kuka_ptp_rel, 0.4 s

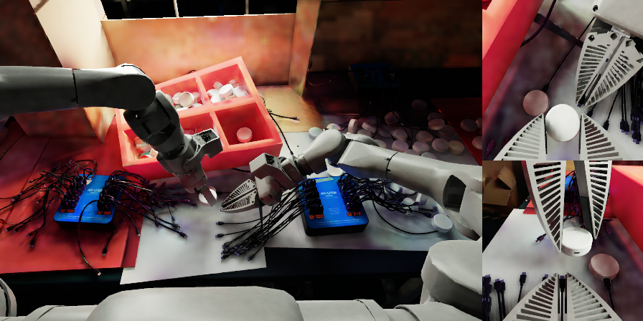R joints -27 -52 -88 -86 40 3 52, 447 13 40, -10 80 -59, 99 12 0, 8. L joints -15 43 111 -110 -110 59 18, 458 64 85, 13 -19 -97, -83 -55 0, 47. Camera -34 -32 801, 65 0 -76, -2 -100 -2

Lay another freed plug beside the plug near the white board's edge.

R: PTP_REL {A1 0.61, A2 -1.75, A3 -0.52, A4 -2.22, A5 -1.26, A6 0.31, A7 1.48}
R: GRIP(0.0)
L: PTP_REL {A1 -3.64, A2 0.64, A3 -0.91, A4 -0.82, A5 -13.12, A6 -2.56, A7 10.91}
L: GRIP(35.9)
